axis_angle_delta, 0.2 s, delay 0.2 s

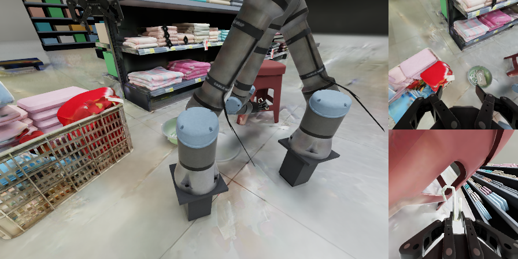R 419 -378 178, 16 -97 -18, -57 -24 78, 25. L 381 471 607, 49 -1 -87, 0 -100 2, 87. Camera -355 377 632, 80 -27 -54, -31 -95 0

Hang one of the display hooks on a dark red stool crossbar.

right position: 4.7 -2.5 -1.8; rotation: -0.21 -0.98 0.07 0.2; gripper: 0.0
left position: 0.0 0.0 0.0
